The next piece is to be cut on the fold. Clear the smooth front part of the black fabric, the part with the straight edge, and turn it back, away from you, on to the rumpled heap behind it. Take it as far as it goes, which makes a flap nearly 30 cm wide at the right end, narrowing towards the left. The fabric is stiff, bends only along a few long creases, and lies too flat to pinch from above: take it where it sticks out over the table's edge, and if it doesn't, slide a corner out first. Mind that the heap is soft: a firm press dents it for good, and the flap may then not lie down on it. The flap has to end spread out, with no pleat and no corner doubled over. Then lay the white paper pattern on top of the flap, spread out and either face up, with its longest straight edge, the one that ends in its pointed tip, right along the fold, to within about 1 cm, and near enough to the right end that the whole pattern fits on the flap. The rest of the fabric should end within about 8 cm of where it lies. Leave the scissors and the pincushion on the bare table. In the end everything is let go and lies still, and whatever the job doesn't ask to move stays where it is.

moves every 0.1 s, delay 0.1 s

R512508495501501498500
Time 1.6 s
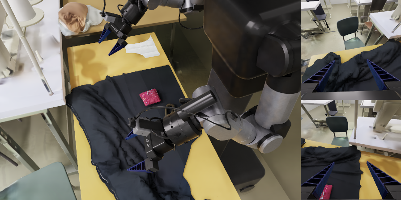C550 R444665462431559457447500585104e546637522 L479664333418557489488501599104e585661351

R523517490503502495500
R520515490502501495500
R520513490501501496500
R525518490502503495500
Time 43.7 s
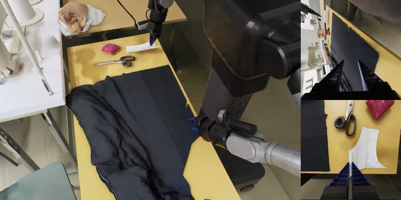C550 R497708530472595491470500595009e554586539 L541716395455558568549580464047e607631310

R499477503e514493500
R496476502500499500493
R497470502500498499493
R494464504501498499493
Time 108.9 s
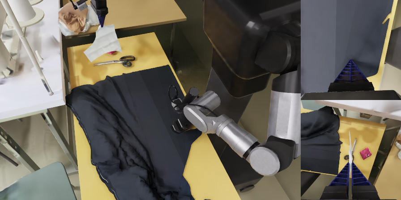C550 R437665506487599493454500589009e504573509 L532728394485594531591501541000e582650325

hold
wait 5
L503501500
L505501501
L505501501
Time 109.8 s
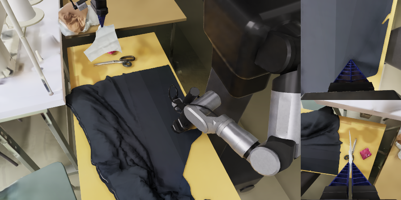C550 R437665506487599493454500589009e504573509 L532728394485594531591501541000e582650325

L503501500
L502501499
L502501499
L502501499
L502501499
L502501499
L502501499
L501501499
L501501499
L501501499
L501501499
L501501499
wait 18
L504502500
L506502500
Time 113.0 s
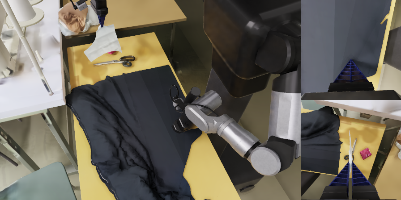C550 R437665506487599493454500589009e504573509 L533728394485594531591501541000e583650325

L506502500
L505502500
L503502499
L503502499
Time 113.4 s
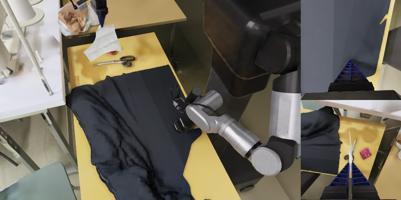C550 R437665506487599493454500589009e504573509 L533728395485594531591501541000e584650325

L503502499
L503502499
L503502499
L503502499
L503502499
L503502499
L503502499
L503502499
L503502499
L506502500
L508503500
L507503500
L506503499
L505503499
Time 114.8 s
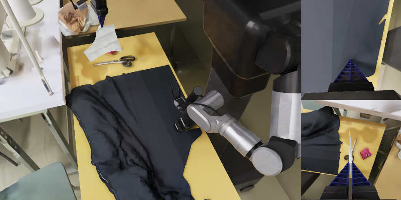C550 R437665506487599493454500589009e504573509 L534728395484594531591501541000e585650325

L505503499
L505503499
L505503499
L505503499
L505503499
L505503499
L505503499
L505503499
L505503499
L505503499
L505503499
L505503499
L505503499
L505503499
L505503499
L505503499
L505503499
L505503499
L505503499
L505503499
L509503500
L512503501
L513503501
L509503499
L509503499
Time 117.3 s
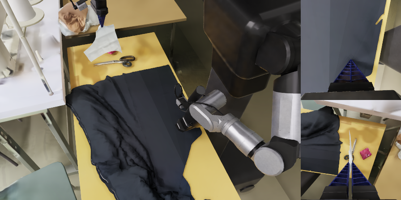C550 R437665506487599493454500589009e504573509 L536728396484594532591501541000e586651325

L510503499
L512503499
L511503499
L508503499
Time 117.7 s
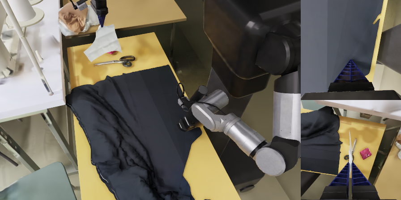C550 R437665506487599493454500589009e504573509 L538728396484593532591501541000e587651325

L506503498
L505503498
L505503498
L505503498
L505503498
L505503498
L505503498
L505503498
L504503498
L504503498
L505503498
L505503498
L504503498
L504503498
L505503498
L505503498
L504503498
L504503497
L505503498
L505503498
L505492494499503503514
L505481490500505506511
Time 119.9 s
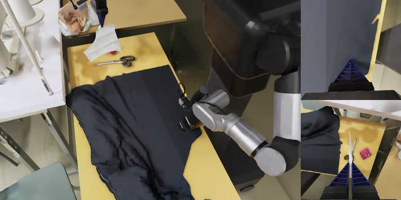C550 R437665506487599493454500589009e504573509 L540728396484594531591502541002e589650324

L503478491502508512521
L502483491502510516513
L509489489502511516519
L508490490503511516513
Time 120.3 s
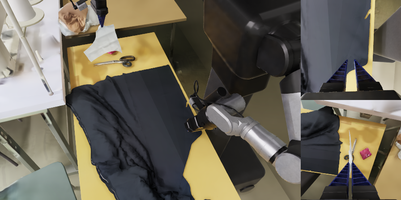C550 R437665506487599493454500589009e504573509 L543721390470588536594521527029e599640315

L510492489502511515519
L509492490502510516513
L510493490502510516519
L510494488502510516513
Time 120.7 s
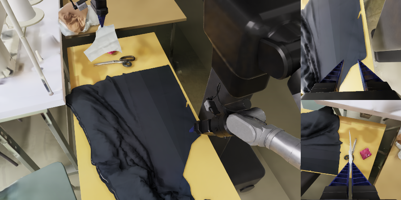C550 R437665506487599493454500589009e504573509 L546718387458580544591539515050e609630310

L511495490502510516519
L514498491501510515513
L517500494501510515517
L518501497501510516511
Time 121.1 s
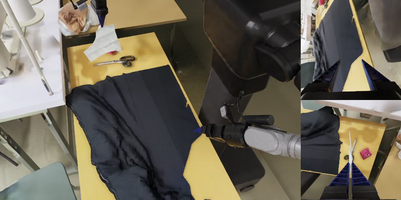C550 R437665506487599493454500589009e504573509 L552716384449567554581559503073e622623313

L522506500501509515515
L524509502501508515510
L516519506501507513510
L507528508501505510505
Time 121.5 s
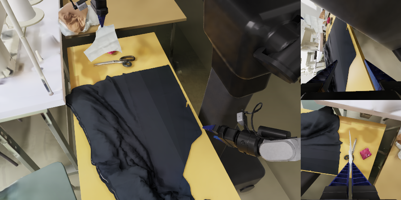C550 R437665506487599493454500589009e504573509 L563720387444552564564577493092e635627328

L495529510500503506500
L491526509499501503500
L491514507
L493512505500501502500
